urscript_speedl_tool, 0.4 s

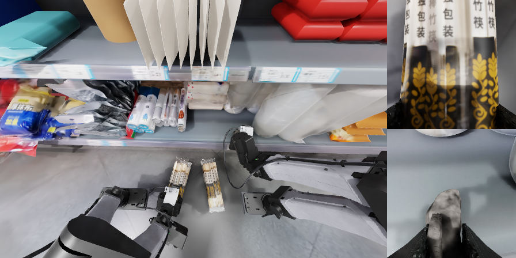R 240 532 256, 18 58 80, 98 -5 -19, 28. L -112 670 -16, 6 84 55, 97 8 -23, 68. Camera 740, 0 87 50, 100 0 0

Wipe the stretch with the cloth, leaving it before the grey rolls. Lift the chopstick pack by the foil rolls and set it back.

speedl(in_tool([-0.009, -0.143, -0.010, 0.22, 0.00, -0.20]), a=5) # right
rq_move(255) # right
speedl(in_tool([-0.018, -0.001, 0.028, 0.00, 0.00, 0.00]), a=5) # left
rq_move(180) # left
